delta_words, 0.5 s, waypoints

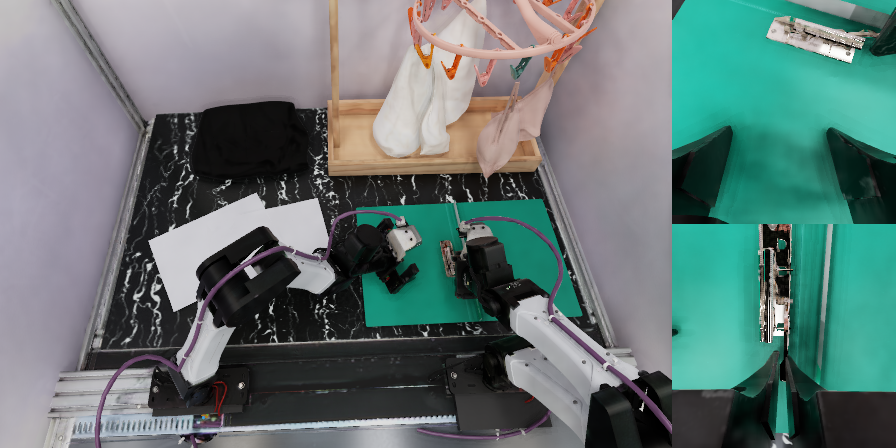R 277 871 321, -4 80 59, 100 0 7, 7. L 152 879 379, 83 44 35, 39 0 -92, 91. Camera 899, -1 88 48, 100 1 0

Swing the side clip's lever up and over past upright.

R right 1 up 1 tipaway 0 open 26 L left 10 down 11 tipnear 1 ccw 2 tipleft 2 open 1
